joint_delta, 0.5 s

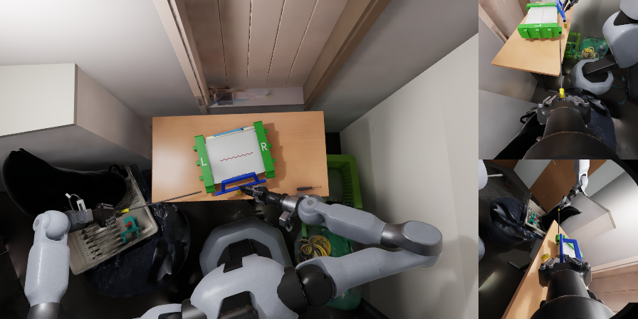R joints -138 0 61 133 -5 4 5, 341 -103 82, 56 73 -39, 60 -4 80, 14. L joints 109 16 -54 -85 -41 -12 67, 401 379 56, -3 -50 -87, -100 6 0, 14. Camera 284 -81 1363, 13 -4 -99, -31 -95 0

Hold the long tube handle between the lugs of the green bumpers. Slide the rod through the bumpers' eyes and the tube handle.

R386376440426378430782486 L510504500501499497492486
